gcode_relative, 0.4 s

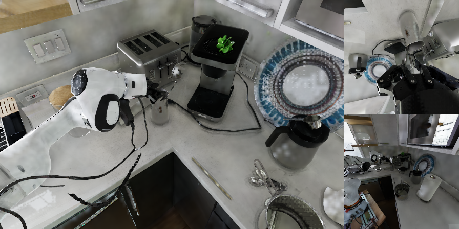R 671 215 228, 74 -33 -59, 52 83 19, 41. Camera 92 -54 802, 62 23 -75, 35 -94 0

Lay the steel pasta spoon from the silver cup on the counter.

G91 G1 X25.9 Y-11.9 Z-22.9 A-0.2 B0.3 C-12.0 S41.6
